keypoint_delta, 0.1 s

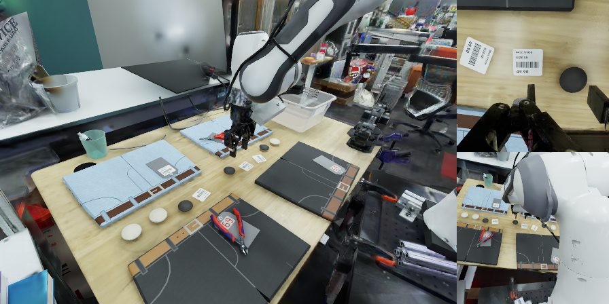R 63 401 605, 1 100 0, -63 1 -78, 59. Camera 481, 4 56 83, 100 -7 0

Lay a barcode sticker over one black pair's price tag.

R507496509493501496499499504
